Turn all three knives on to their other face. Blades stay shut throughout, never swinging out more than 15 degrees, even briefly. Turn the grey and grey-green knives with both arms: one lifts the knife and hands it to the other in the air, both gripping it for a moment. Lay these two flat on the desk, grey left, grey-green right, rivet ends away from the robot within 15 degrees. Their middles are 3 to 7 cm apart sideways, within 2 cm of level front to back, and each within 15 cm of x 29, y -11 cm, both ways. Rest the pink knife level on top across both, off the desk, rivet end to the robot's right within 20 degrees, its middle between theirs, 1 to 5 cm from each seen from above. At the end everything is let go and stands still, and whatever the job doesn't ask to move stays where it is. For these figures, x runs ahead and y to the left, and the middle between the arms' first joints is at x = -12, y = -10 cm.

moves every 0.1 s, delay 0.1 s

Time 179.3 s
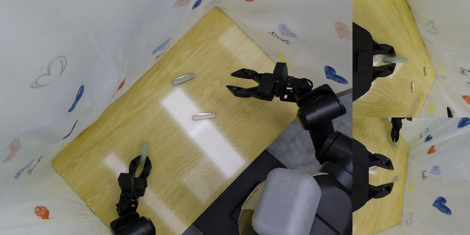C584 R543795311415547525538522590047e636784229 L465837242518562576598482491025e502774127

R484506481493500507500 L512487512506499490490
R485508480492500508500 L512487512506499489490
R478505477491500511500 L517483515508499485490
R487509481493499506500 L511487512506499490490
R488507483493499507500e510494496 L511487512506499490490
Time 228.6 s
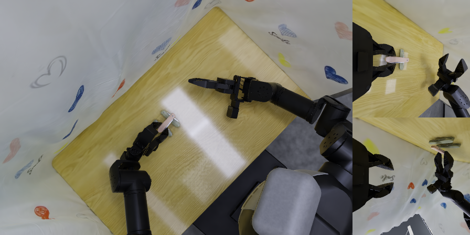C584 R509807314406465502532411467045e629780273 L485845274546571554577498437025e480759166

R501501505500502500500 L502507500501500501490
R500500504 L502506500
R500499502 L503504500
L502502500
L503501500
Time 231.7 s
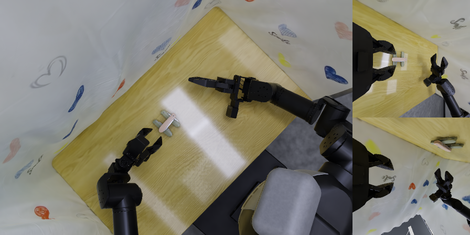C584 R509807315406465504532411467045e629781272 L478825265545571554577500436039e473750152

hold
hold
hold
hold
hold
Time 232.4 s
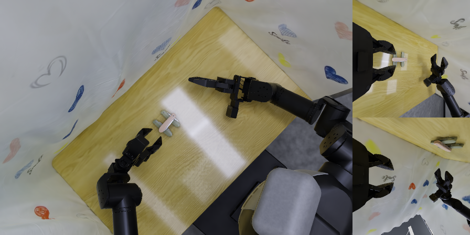C584 R509807315406465504532411467045e629781272 L477825265545571554577500436039e473750152

done
